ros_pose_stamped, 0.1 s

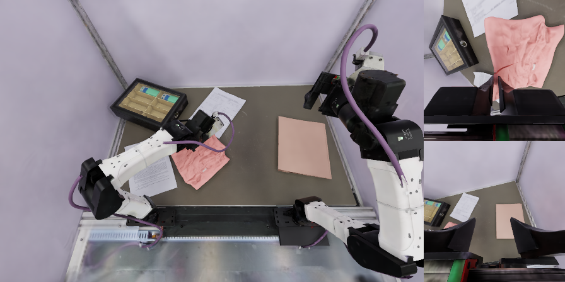R 279 -295 413, 92 -11 -37, -17 -97 -14, 85. L 282 130 171, 58 -2 -81, -67 -59 -46, 9. Camera -111 16 847, 49 4 -87, 0 -100 -4
right_pose: {position: {x: 0.2794, y: -0.2947, z: 0.4128}, orientation: {x: -0.820, y: 0.112, z: -0.562, w: 0.008}}
right_gripper: {position: 0.0854}
left_pose: {position: {x: 0.2819, y: 0.1302, z: 0.1707}, orientation: {x: -0.847, y: 0.436, z: -0.276, w: 0.129}}
left_gripper: {position: 0.0089}

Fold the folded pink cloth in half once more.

right_pose: {position: {x: 0.2795, y: -0.2947, z: 0.4130}, orientation: {x: -0.820, y: 0.112, z: -0.562, w: 0.008}}
left_pose: {position: {x: 0.3057, y: 0.1368, z: 0.1585}, orientation: {x: -0.840, y: 0.468, z: -0.265, w: 0.073}}
left_gripper: {position: 0.0000}
